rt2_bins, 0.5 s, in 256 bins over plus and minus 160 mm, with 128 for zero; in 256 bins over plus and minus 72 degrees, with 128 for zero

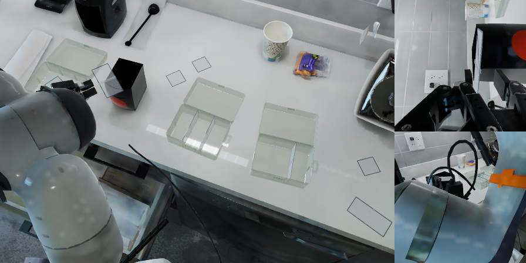R 531 197 123, 58 -81 0, 0 0 -100, 30. Camera -1 -151 962, 45 4 -89, 9 -100 0

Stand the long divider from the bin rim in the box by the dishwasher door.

0 136 117 128 128 128 128 162
